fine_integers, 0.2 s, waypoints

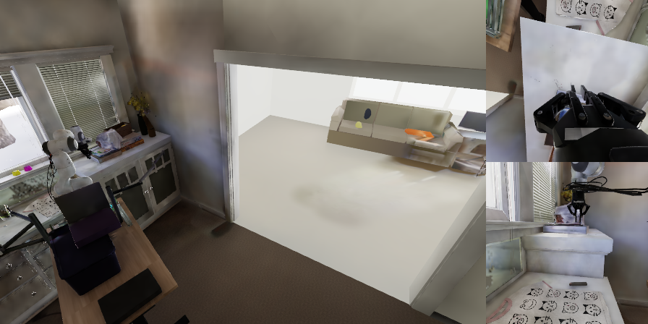R 523 -212 301, 1 -4 -100, 90 44 -1, 20. Camera -2008 -5 1477, 63 -58 -52, -68 -73 0
52293,-21232,30099,16412,26400,-475,2044

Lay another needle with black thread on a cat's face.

52919,-23944,29899,16613,26743,-98,2039
